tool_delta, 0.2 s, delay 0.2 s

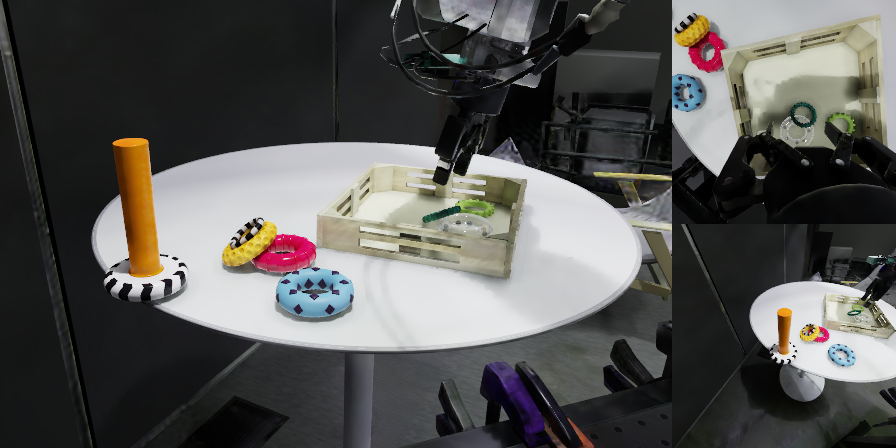R 178 278 872, -25 97 2, 49 11 86, 88. Camera 366, 0 38 93, 100 -1 0

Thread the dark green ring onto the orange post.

R508514521500501511500
